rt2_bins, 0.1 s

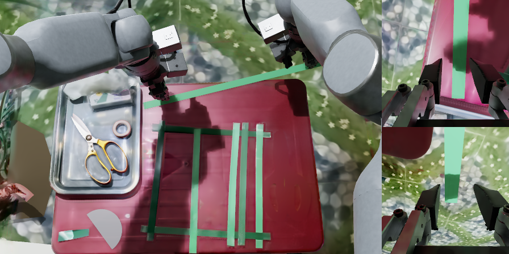R 647 -331 26, 7 -30 -95, 97 25 -1, 40. L 560 33 35, 5 -20 -98, -97 -26 0, 34. Camera 96 -20 1033, 35 -1 -94, -2 -100 0

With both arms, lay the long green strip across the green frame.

0 128 128 128 128 128 128 150 127 127 127 128 128 128 166
